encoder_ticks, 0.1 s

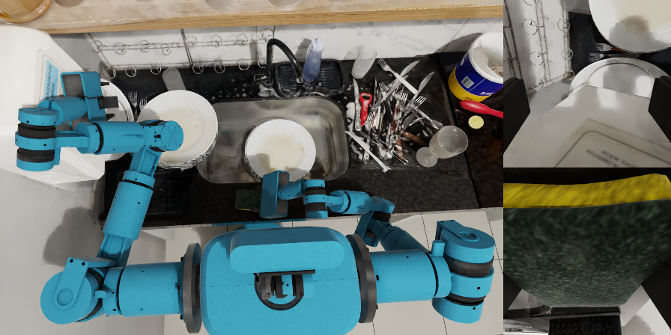R joints 125 -95 19 113 34 -92 8, 263 26 186, 7 53 -84, -99 14 0, 66. L joints -2 106 56 116 72 -142 -16, 461 401 559, 56 0 -83, -83 -1 -56, 72. Camera 19 47 1321, 30 -1 -95, -5 -100 0
3472,965,2269,3339,2433,998,2142,66,2022,3258,2690,3365,2868,437,1869,72

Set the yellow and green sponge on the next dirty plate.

3481,960,2278,3353,2444,974,2151,72,2022,3258,2690,3365,2868,437,1869,72
